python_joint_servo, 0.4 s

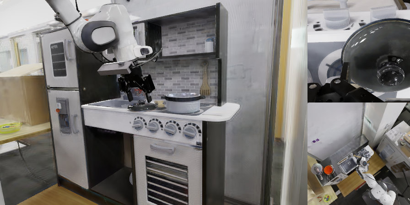R joints 27 34 -28 -114 35 158 -26, 685 -20 32, 32 -2 -95, 1 100 -1, 89. Camera 114 -472 145, 81 56 -16, 56 -83 -4
arm.servo_j([0.471, 0.585, -0.486, -1.982, 0.615, 2.766, -0.446])
arm.gripper.move(0.089)

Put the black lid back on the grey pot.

arm.servo_j([0.442, 0.588, -0.457, -1.965, 0.647, 2.778, -0.483])
